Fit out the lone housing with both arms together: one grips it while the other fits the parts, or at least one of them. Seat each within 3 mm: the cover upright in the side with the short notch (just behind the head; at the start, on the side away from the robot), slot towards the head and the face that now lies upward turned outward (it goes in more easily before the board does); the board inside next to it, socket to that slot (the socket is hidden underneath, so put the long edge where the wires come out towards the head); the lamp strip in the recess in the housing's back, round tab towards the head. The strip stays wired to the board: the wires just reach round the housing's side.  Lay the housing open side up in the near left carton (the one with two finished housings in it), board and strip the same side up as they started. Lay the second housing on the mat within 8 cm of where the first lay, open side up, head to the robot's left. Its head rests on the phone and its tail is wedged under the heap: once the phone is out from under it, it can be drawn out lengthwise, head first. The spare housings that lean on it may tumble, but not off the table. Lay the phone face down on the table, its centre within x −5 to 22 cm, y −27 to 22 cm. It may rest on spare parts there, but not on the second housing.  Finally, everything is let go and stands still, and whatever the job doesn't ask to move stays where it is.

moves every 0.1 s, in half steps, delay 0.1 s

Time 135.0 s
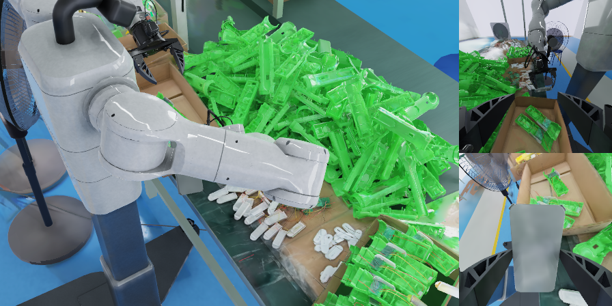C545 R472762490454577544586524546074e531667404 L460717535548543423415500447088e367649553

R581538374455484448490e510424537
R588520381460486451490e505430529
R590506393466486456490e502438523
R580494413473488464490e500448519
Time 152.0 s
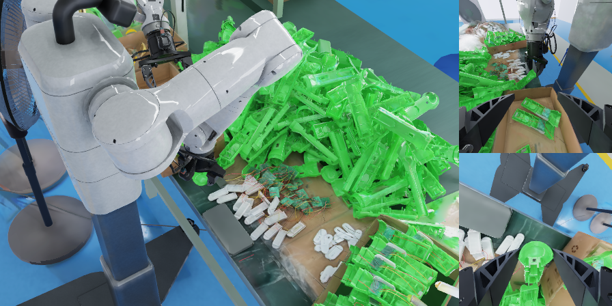C545 R482765486496598519415487551053e518634449 L463729531524560424405500469088e382650560

L553568486545556507500e627500527
L566564489550558503500e636500516
L579554490552558497500e637498503
L592544489550558491500e636496490
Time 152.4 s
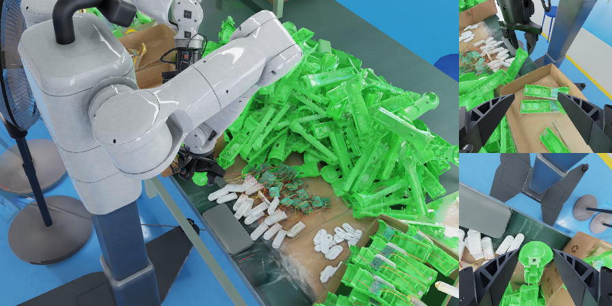C545 R482765486496598519415487551053e518634449 L473743530495584446400499507088e406650564

L604532485549556486500e631496478
L609520476544552483500e622496470
L609510469538546481500e609494462
L601504466533540481500e594496459
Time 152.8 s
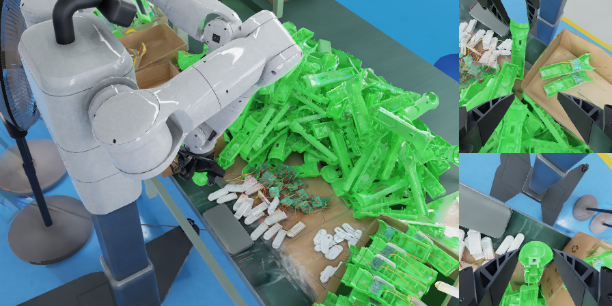C545 R482765486496598519415487551053e518634449 L493750528490598480410500543088e431650560

L586498464528534482500e575496462
L566496466518526486500e555496468
L543496477510516492500e533498481
L520498491505506496500e515500491
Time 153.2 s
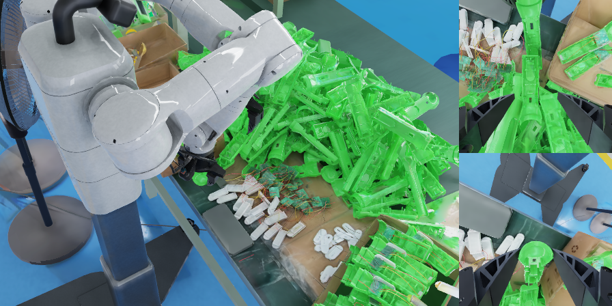C545 R482765486496598519415487551053e518634449 L508750522499600499421500561088e444649554

L506498499
hold
hold
hold
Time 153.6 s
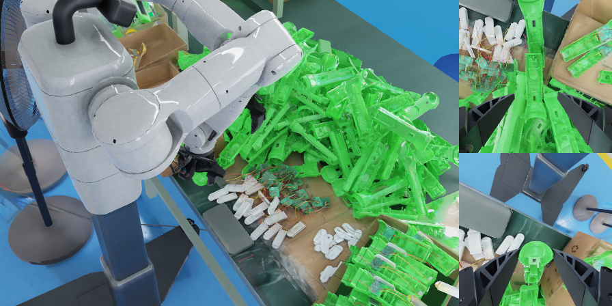C545 R482765486496598519415487551053e518634449 L509750521500600500422500563088e446649553

hold
L497510493500500500486
L494520487501500503486
L488528481501500503491
L492520486
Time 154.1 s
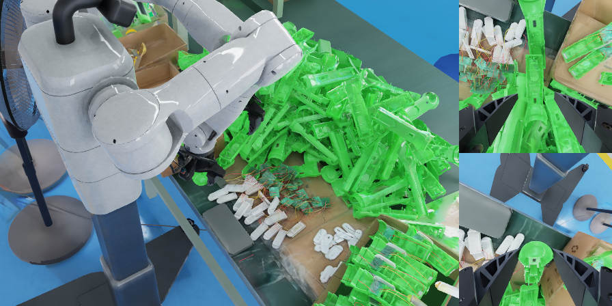C545 R482765486496598519415487551053e518634449 L509752520500600501422500562076e446650553

L491518488501502503485
L492520486501502503485
L492524486501500503491
L493522489
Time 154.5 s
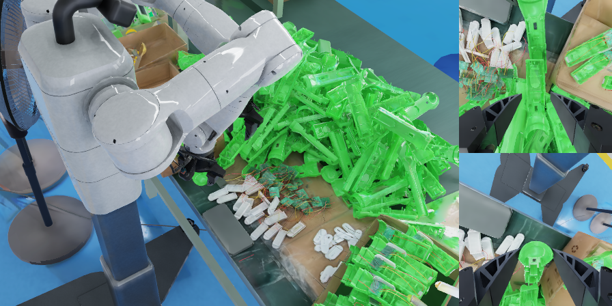C545 R482765486496598519415487551053e518634449 L508755518499600501422498562061e448652552

L494520491501500503494
L494518494501500503494
L496518495
L498518496
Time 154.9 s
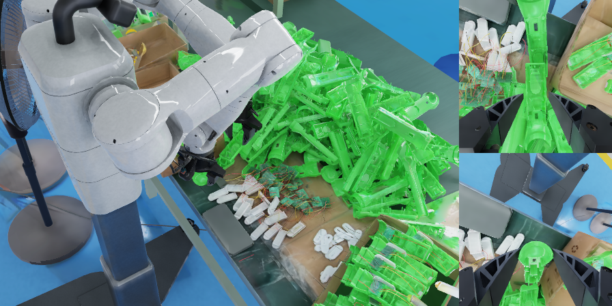C545 R482765486496598519415487551053e518634449 L507759516498600501422497562056e449654551

L498514496
L497514498
L498514499
L498514499
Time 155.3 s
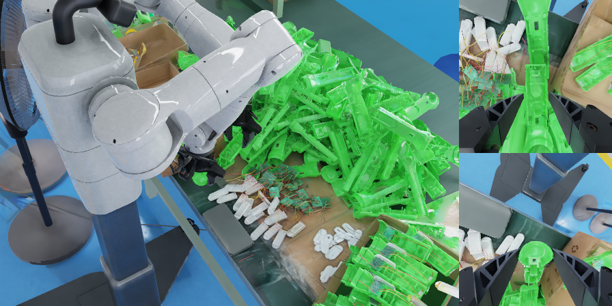C545 R482765486496598519415487551053e518634449 L506761516498600501422497562056e449655550

L498512499
L498510499
L500510500
L500510500
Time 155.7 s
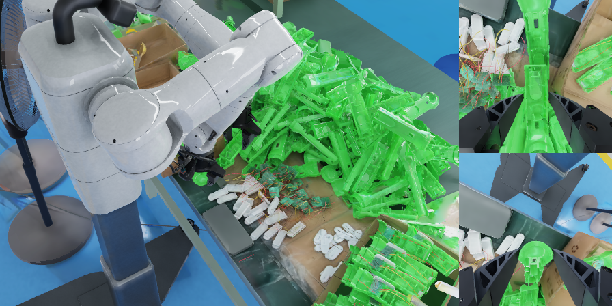C545 R482765486496598519415487551053e518634449 L506763516498600501422497562056e450656550

L498510499
L498506499
hold
hold
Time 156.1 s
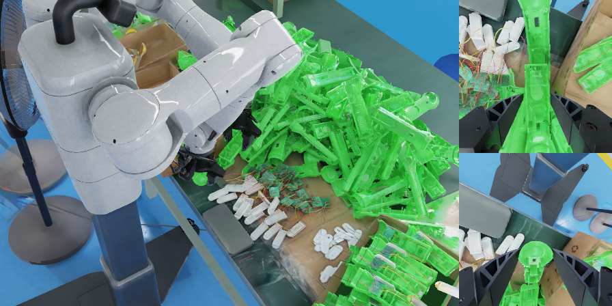C545 R482765486496598519415487551053e518634449 L506764516498600501422497562056e450656550

hold
L498502499502500501475
L498502499502500501475
L500500500500500500485
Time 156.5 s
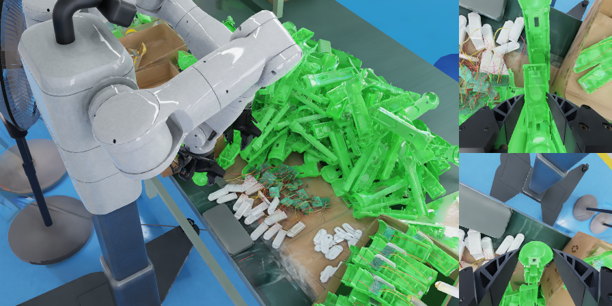C545 R482765486496598519415487551053e518634449 L506764516497600502422497562043e450657549

L500500500500500500490
L500500500500500500490
L500500500500500500490
L500494500495500504490
L500490500491500506490
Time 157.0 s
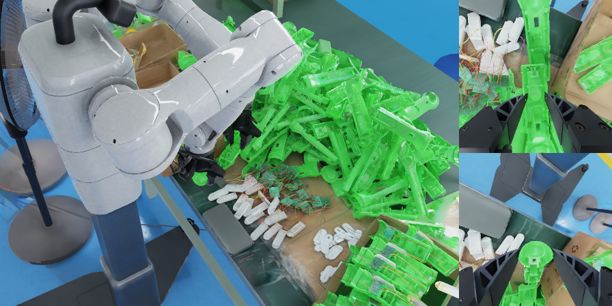C545 R482765486496598519415487551053e518634449 L506764515496600501422497563041e450657549

L502486501490498508490
L503486502489498510490
L503490502492500505490
L503496502
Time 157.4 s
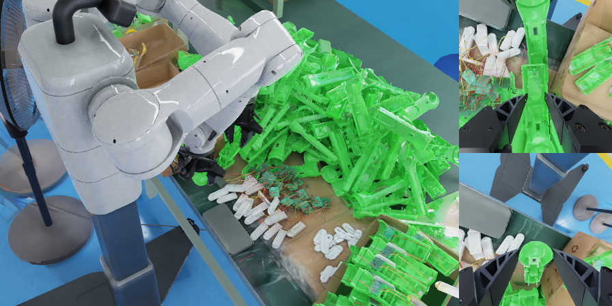C545 R482765486496598519415487551053e518634449 L506762515491599494422496563041e450657549

hold
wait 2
R493500489
R487498480
R485498474
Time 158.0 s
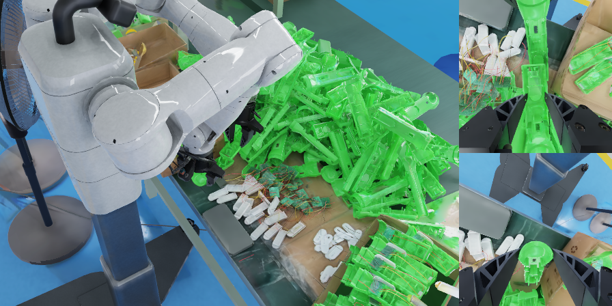C545 R481765485496598519415486551053e518634449 L506762516491599493422497563041e450657549

R493498481
R494498482
R493496484
R492496483
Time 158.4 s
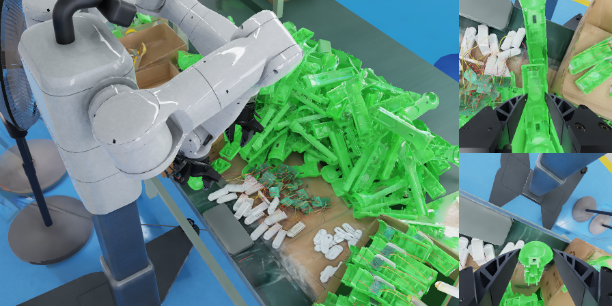C545 R479764481496598519415486551053e518634448 L506762515491599493422497563041e450656549

R495496485
R497496486
R496496488
R498498492
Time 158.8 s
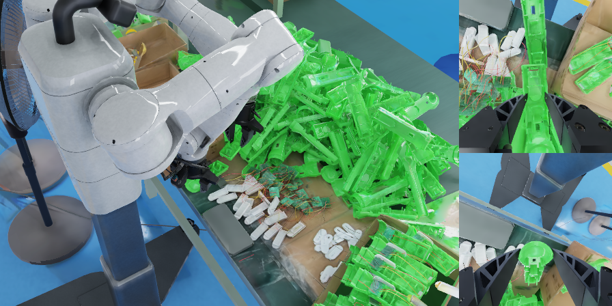C545 R477763478496598519415486551053e518633448 L506762516491599493422497563041e450656549

R500498493
R500496493
R498496492
R498496492
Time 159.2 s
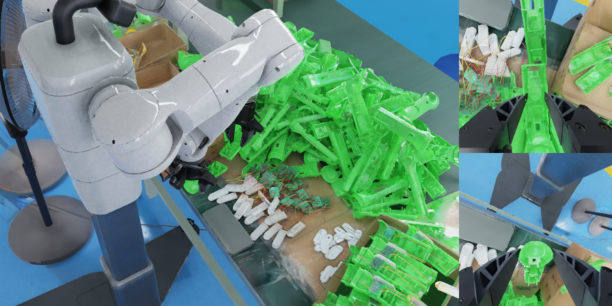C545 R477762477496598519415486551053e519633447 L506762516491599493422497563041e450656549

R500496493
R500496493
R500496493
R498496492
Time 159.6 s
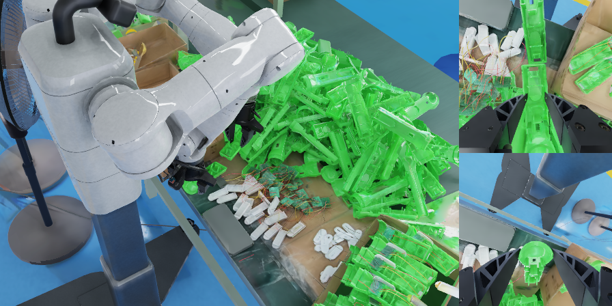C545 R476762475496598519415486551053e519632447 L506762516491599493422497563041e450656549

R499496490
R501496491
R500496493
R500496493
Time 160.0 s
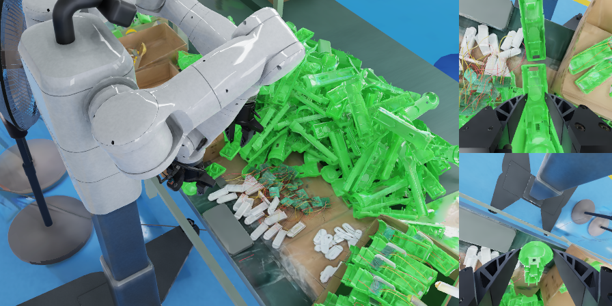C545 R476761474496598519415486551053e519631446 L506762516491599493422497563041e450656549

R499498494
hold
hold
hold
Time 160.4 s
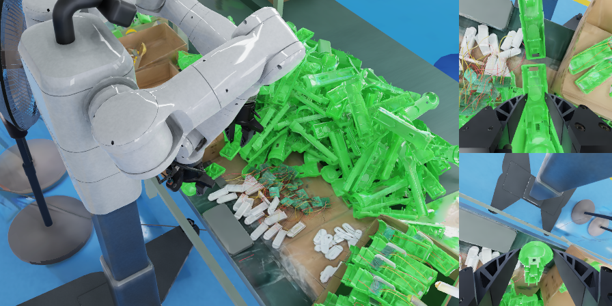C545 R475760473496598519415486551053e519631446 L506762516491599493422497563041e450656549

L500504500504500498490
L500508500508500495490
L497510501508500495490
L497508501507500497490
L498508499505500496490
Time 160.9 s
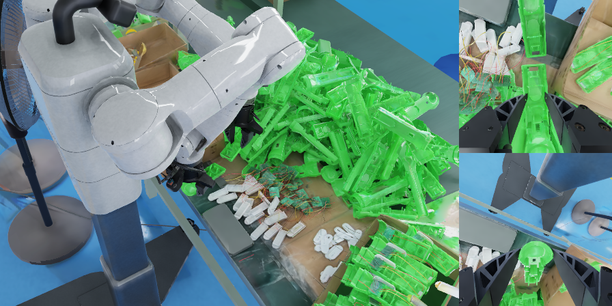C545 R475760473496598519415487551053e519631446 L506763516494600498422497562041e450656549

L498508499506500494490
L498510499508500495490
L497510501508500495490
L498510499508500495490
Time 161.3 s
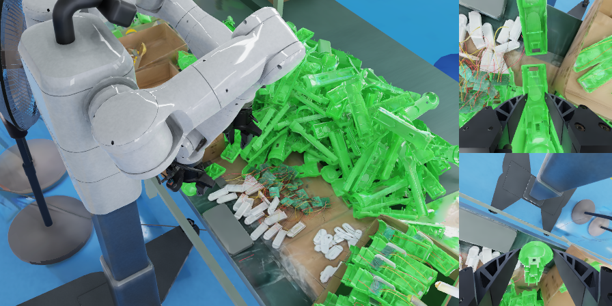C545 R475760473496598519415487551053e519631446 L507764516498600502421497562041e450656549

L500500500500500500490
L500500500500500500490
hold
hold
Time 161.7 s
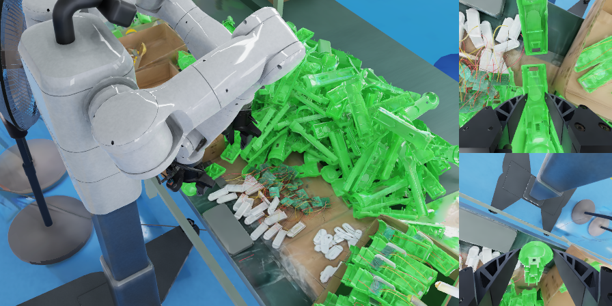C545 R475760473496598519415487551053e519631446 L507764516499600504421497562041e450656549

hold
hold
L499504502505500496490
L501506503510500492490
L500500500500500500490
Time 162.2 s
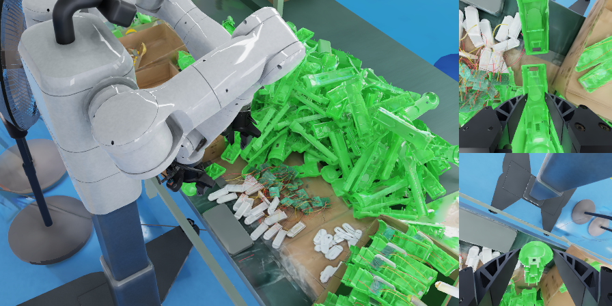C545 R475760473496598519415487551053e519631446 L507764516501600506421497561041e450656549

L500500500500500500490
hold
hold
L500500500500500500514
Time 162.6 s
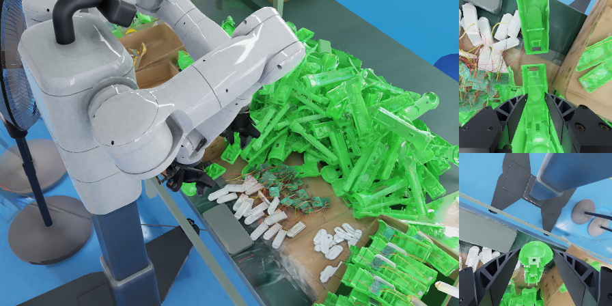C545 R475760473496598519415487551053e519631446 L507764516502600507421497561041e450656549

L500500500500500500511
L500500500500500500508
hold
hold
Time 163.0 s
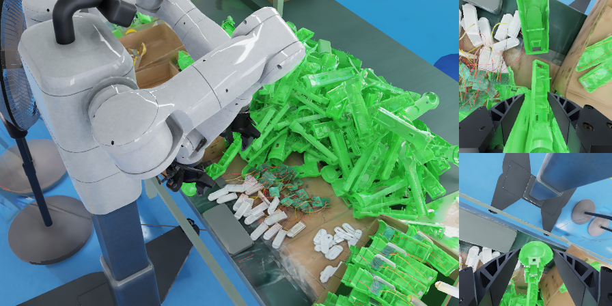C545 R475760473496598519415487551053e519631446 L507764516502600507421497561051e450656549

hold
L500464500
L500428500
L494410510
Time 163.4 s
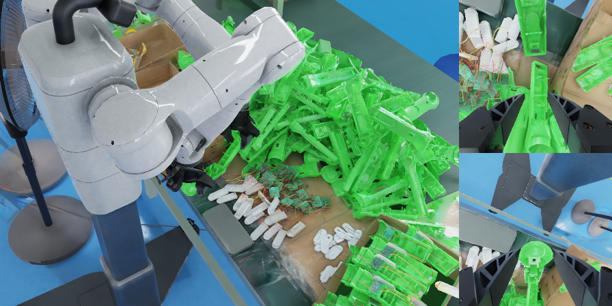C545 R475760473496598519415487551053e519631446 L506760516501600507421496561051e449654551

L481414519
L457424535496500500508
L441430546494500499508
L430434555496498500510
